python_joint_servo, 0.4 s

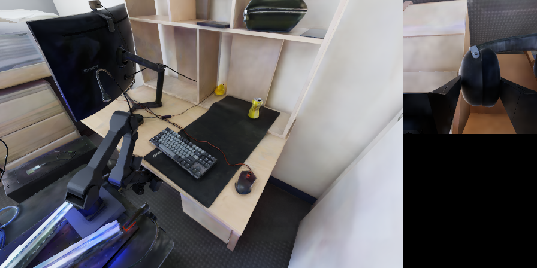R joints 14 157 22 86 14 -167, 293 32 -143, 68 -7 -73, 8 100 -2, 45. Camera -6 -467 618, 63 42 -65, 56 -83 0
arm.servo_j([0.250, 2.735, 0.392, 1.497, 0.240, -2.907])
arm.gripper.move(0.045)

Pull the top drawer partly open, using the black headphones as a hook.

arm.servo_j([0.270, 2.746, 0.415, 1.547, 0.291, -3.039])
arm.gripper.move(0.002)
